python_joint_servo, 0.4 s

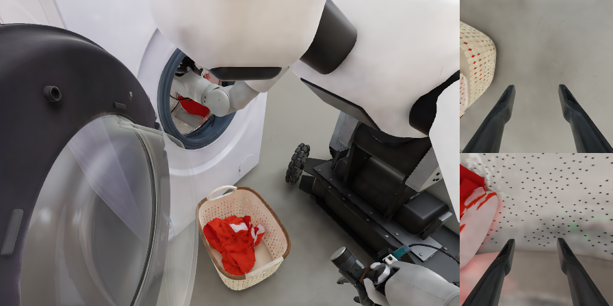R joints -73 -32 -67 25 -102 10 67, 61 -554 503, -68 -73 5, 5 3 100, 41. L joints -71 53 -116 -1 51 -12 18, -5 174 196, -4 -31 -95, -32 91 -28, 41. Camera 320 233 738, -34 -71 -62, -90 44 0
right.servo_j([-1.274, -0.553, -1.174, 0.433, -1.779, 0.170, 1.170])
right.gripper.move(0.041)
left.servo_j([-1.231, 0.929, -2.019, -0.025, 0.897, -0.209, 0.321])
left.gripper.move(0.041)

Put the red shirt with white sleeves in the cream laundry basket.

right.servo_j([-1.349, -0.488, -1.340, 0.457, -1.591, 0.116, 1.145])
